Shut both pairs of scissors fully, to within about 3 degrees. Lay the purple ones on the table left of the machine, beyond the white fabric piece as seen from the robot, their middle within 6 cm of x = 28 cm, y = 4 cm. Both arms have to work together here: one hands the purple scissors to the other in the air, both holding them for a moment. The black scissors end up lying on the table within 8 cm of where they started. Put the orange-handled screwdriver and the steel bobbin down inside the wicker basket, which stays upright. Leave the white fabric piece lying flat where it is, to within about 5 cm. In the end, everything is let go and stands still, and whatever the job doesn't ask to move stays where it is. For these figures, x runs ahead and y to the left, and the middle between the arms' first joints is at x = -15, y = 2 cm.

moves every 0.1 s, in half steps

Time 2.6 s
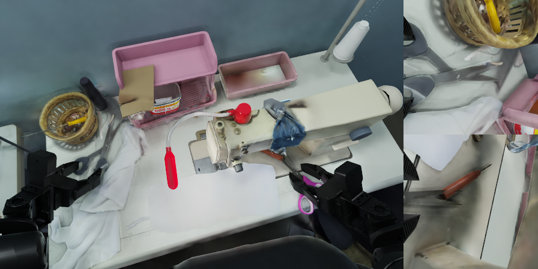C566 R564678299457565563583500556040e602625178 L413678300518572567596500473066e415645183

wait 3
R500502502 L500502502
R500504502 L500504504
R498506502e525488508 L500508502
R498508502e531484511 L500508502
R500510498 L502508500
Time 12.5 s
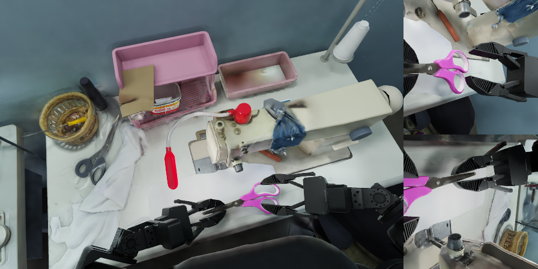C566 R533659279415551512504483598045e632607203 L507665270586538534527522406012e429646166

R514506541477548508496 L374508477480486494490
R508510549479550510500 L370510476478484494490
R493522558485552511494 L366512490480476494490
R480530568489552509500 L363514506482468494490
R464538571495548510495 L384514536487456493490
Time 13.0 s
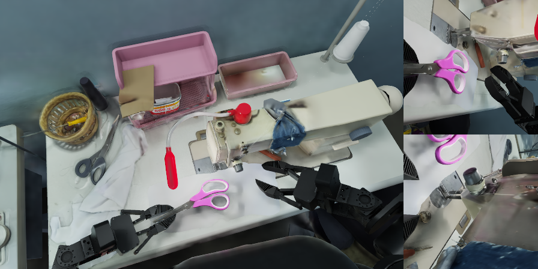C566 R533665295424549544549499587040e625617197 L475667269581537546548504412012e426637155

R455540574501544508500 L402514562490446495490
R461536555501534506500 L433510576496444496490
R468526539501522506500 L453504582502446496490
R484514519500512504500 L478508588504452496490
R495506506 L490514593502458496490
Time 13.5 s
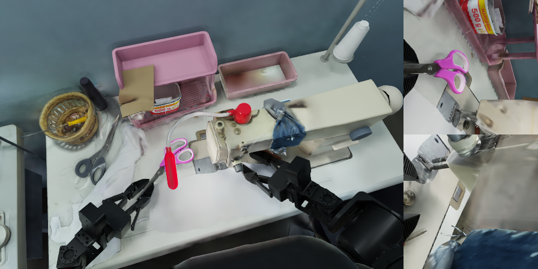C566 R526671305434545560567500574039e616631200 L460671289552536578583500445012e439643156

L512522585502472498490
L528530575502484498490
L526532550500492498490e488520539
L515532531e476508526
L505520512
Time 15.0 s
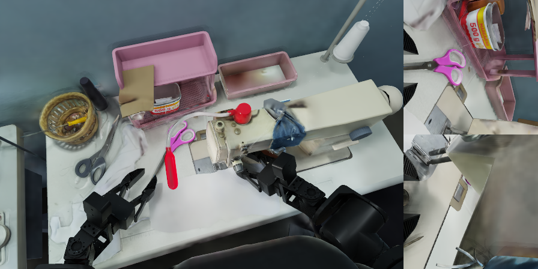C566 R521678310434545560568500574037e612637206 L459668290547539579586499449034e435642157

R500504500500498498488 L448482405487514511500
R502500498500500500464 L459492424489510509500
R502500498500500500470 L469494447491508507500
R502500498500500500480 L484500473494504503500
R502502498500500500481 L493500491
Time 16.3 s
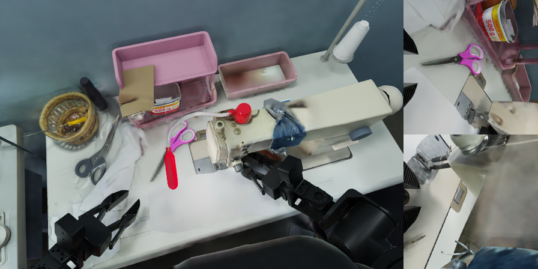C566 R523674305433545559566500575020e615634204 L451666276550547573582500443034e430632147

R441476416500470500490
R412486404500462500490
R400490403498460502490
R387492416498462502490
R382494429500464502490
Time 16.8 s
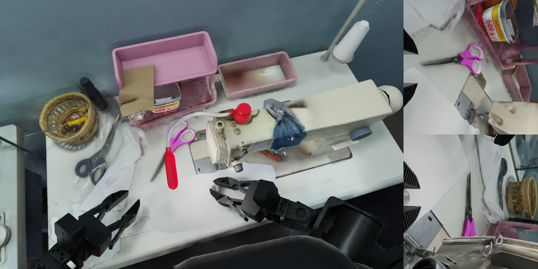C566 R500672283418546534539500592020e617634211 L451666276550547573582500443034e430632147

R383492443502466502490
R391498458502472502490
R420506475502482502490e449546536
R449518485500488502490
R474526494
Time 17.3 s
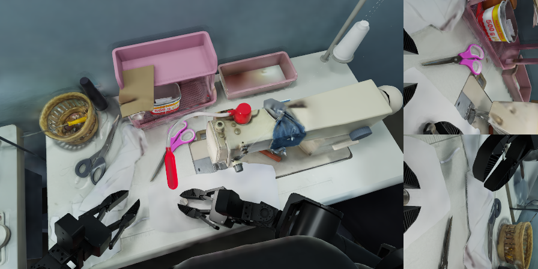C566 R481675276413546519522500598020e608645222 L451666276550547573582500443034e430632147

R486524501
R492514501
R496502502
hold
hold
R498500500500500500517
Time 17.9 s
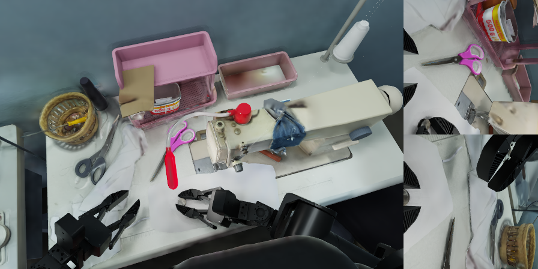C566 R480677276413545519521500598020e607645222 L451666276550547573582500443034e430632147

R498500500500500500517
R514478495500502500517
R529454495500502502508
R564452506500506500505
R593464520500510498500
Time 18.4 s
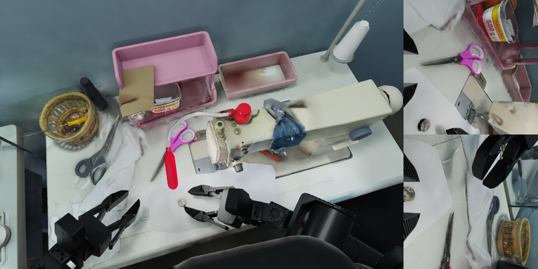C566 R489670276414546521524501597037e613640219 L451666276550547573582500443034e430632147

R616480532502516498500
R623490537502518498500
R629500540498520496500 L518502498
R629500544498520496500e525428424 L537506495
R628502548500518496505e508444428 L559510491498502500500
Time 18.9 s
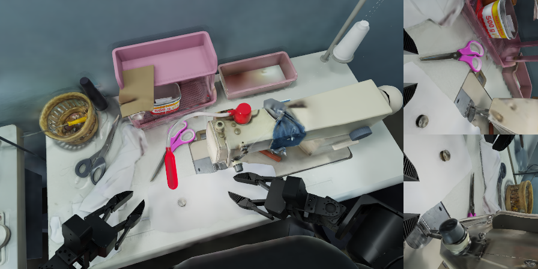C566 R519667286418546534539500592038e625622204 L455667276549548573583501444034e431632146

R626506551500520498500 L571512490496502502500
R623512559500520498500 L583512487494502501500
R621514563500520498500 L590512486
R611514562500518498500 L581510487496502500500
R599514557500516498500 L569510488
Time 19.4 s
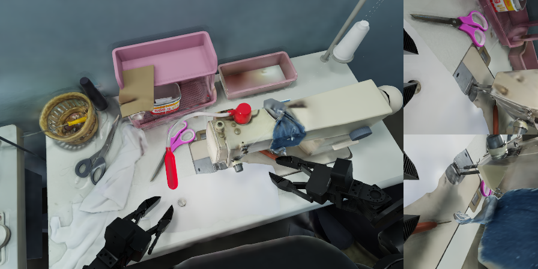C566 R547670300425547546553501585041e624617195 L473671273548552571583500444034e433632146

R574510545500512498500 L553502493498502502500
R553506535502508500500 L541502494
R526500518e492512499 L524498498
R509500507 L510500501
hold
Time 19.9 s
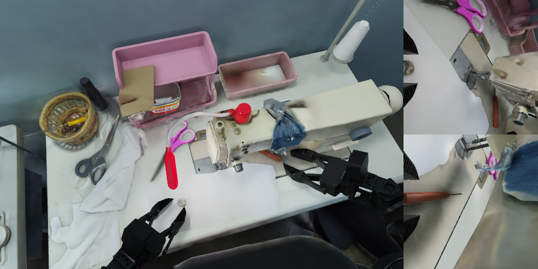C566 R557672306427547550557500582041e623619196 L480671272548553570582500443034e433634147

hold
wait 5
R483508511 L509510511
R468516521 L518518524
R462522523498500500495 L520522526
R464526521498500500495 L516522524
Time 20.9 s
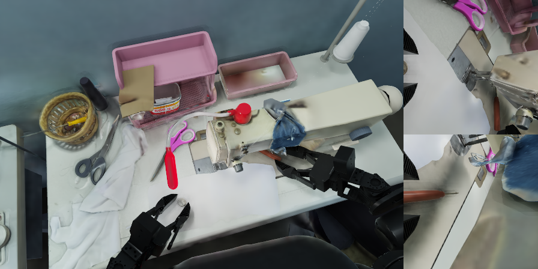C566 R551675310428547550557500582040e623622200 L483675276548553570582500443034e433638151

R477526514 L509522515
R489526507 L505518508
R498516502500500500488 L502510502500500500492
R500504498500500500488 L502502500500500500492
R502498498500500498465 L500496500500500498467
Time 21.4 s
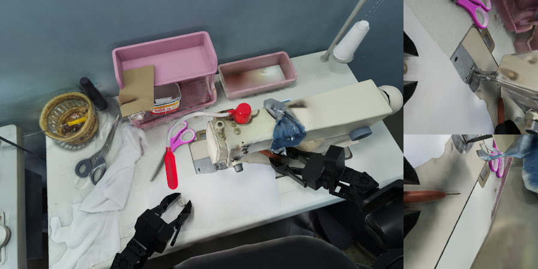C566 R549678311427547550557500582025e622625203 L484678277548553570582500443025e433639153

R504498498500500498470 L500496500500500498471
R502500498500500500481 L500498500500500500481
R502502498500500500485 L502498500500500500480
R502504498500500500485 L500498500500500500480
R500504498500500500485
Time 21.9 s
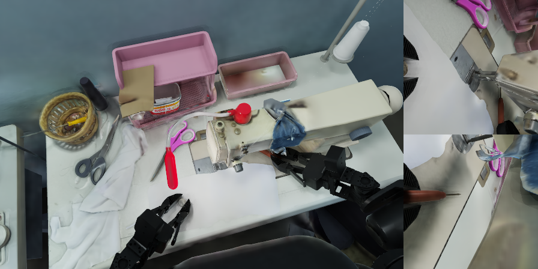C566 R549678311428547551557500582016e623624202 L484678277548553570582500443021e433639153

hold
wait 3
R513492493 L491474489
R524482484 L480448478
R524474474500496500490 L442436471502502500490
R521472466502492502490 L407440466500504500490
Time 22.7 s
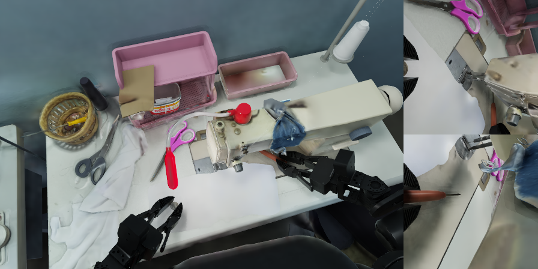C566 R552676307427547549556501583016e623621199 L479669274550552569581499442021e432635149

R501478448502484502490 L376448475
R482486432502476504490 L367450486
R467488425503470506490 L363454510502490504490
R465494425504470504490 L361460530500486504490
R452494429506468505490 L365462550500484504490
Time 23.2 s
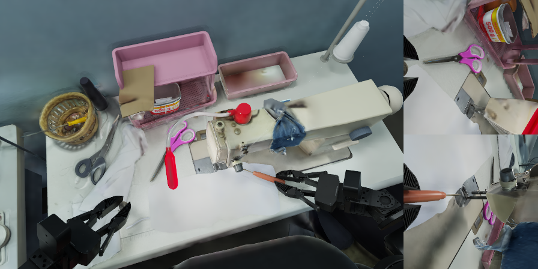C566 R546671289415542531534499594016e625615194 L446656273547554570583498445021e429633149

R442490435507468507490 L368462565501482506490
R431488446509470509490e497518514 L375464571502482504490
R426488455511470509490e496528522 L379466576500482502490
R419484467513472509490 L384472584498480502490
R416486470513472507490 L387474592498480504490
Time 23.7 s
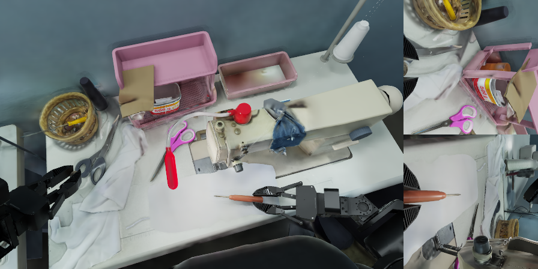C566 R528669276407535511509492599016e624619199 L415649291534556576591499460021e414639171

R414482472513472509490 L404482604498480504490
R414480474515472509490 L414490613498478502490
R420484477515474509490 L437500621496480502490
R424484479513476509490 L450508628494480501490
R435488482511480507490 L465510623494482501490
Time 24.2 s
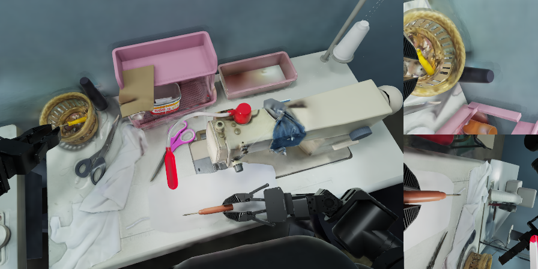C566 R508666269404528493487480597016e622630210 L397650320518560578598500478021e403638199

R443488485510482505490e471540528 L471514618494484501490
R457490488508486505490e474532518 L482510591494488501490
R468490495506490505490 L488506565496490500490
R484496499504496502490 L491502533
R494496501 L497502510e493492505
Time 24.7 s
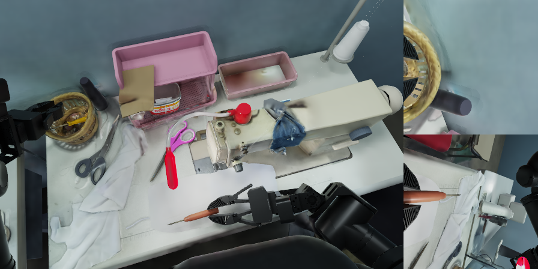C566 R500665267404526486479475595016e617636215 L394652337511563577599499486021e404635218

L496502502e490492497
L494500501
hold
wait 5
L501522508492498501490
L504544518484496503490
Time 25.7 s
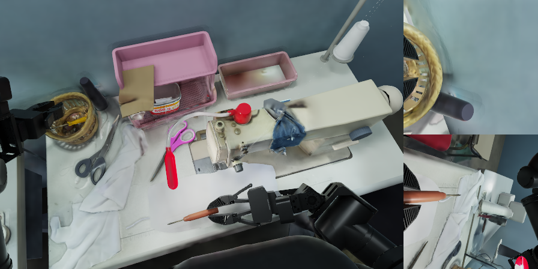C566 R500665267404526486480475595016e617636215 L393655338509566575599500488021e404634219

L508556525480496502490
L510558527480496502490
L506550519484496503490
L507540513490498501490
L501534506492498499490
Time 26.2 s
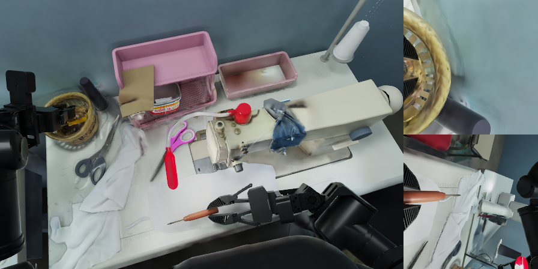C566 R500665267404526486480475595016e617636215 L394667343506575565600500491021e406632228

L501532506494498499490
L502518504
L502508500
L502500500
L502502500
L502502500500500500514
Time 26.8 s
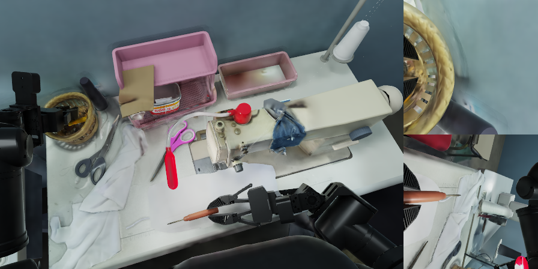C566 R500665267404526486480475595016e617636215 L394670343505577564600500492021e407632229

L502500500500500500510
L501472492508504499509
L500444482514510497500
L495418467522514498500
L498408460524516498500
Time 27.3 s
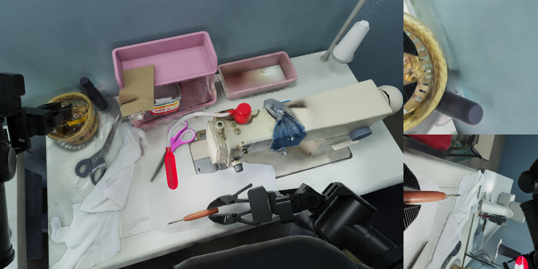C566 R500665267404526486480475595016e617636215 L395660340511570571599499485030e403632223

L511430427522522496500
L523452400518526496500
L529486376512526497500
L536498369510526497500
L544512367506528497506
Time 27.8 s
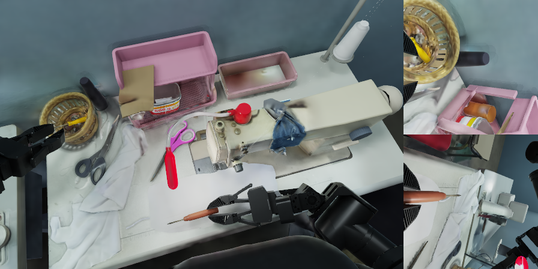C566 R500665267404526486480475595016e617636215 L401648316531556577593499463030e399633193

L550514370506530497506
L561514375506532497506
L569518380507532495500
L578520388507534495500
L584520393505534494500
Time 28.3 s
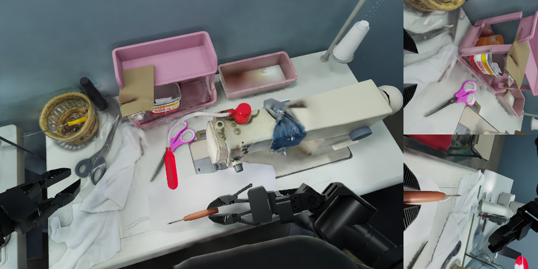C566 R500665267404526486480475595016e617636215 L421651283557548566576500434036e411632163

L591520400507536493500
L597520404507538493500
L606520415508538495500
L613518424510540497500
L625514445516540499500
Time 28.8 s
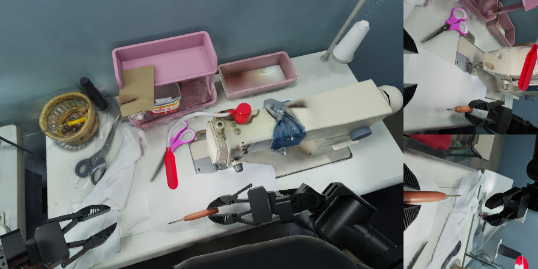C566 R500665267404526486480475595016e617636215 L447655262578541546549505413036e421631151

L632512464520540502500
L628506485522538502500
L618502502524534504500
L592498508520526504500
L568496504514518501500
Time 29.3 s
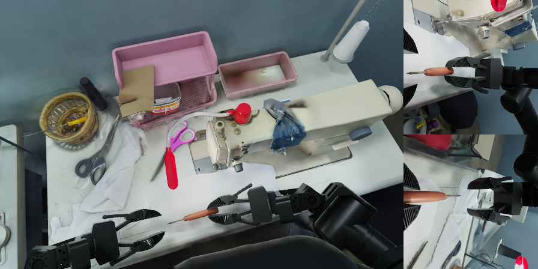C566 R500665267404526486480475595016e617636215 L474657260588537530523523405036e421634155

L534498503508510501500
L512498501
hold
hold
hold
L524512504
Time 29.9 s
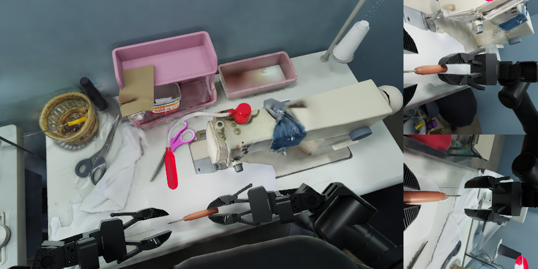C566 R500665267404526486480475595016e617636215 L477657260589537529520525405036e420635157

L547524512500498500500
L563528516
L567526516
L557520515
L545514512
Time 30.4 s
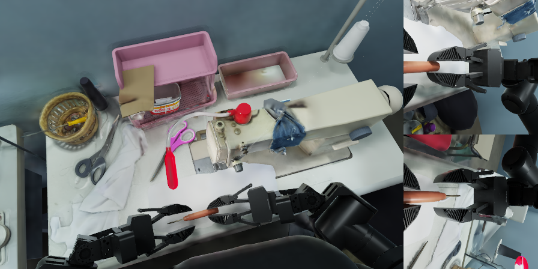C566 R500665267404526486480475595016e617636215 L490663264588537529521525405036e424640160

L523506508500498500486
L508500503500498500486
L502496500500500500467
L502498500500500500474
L502498500500500500484
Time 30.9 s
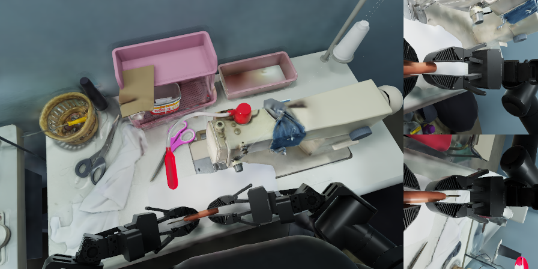C566 R500665267404526486479475595016e617636215 L493664265588537530521525406015e424641161

L502498500500500500486
L502498500500500498486
L502498498500500498486
L502500498
L500500498
hold
R500500500500500500523
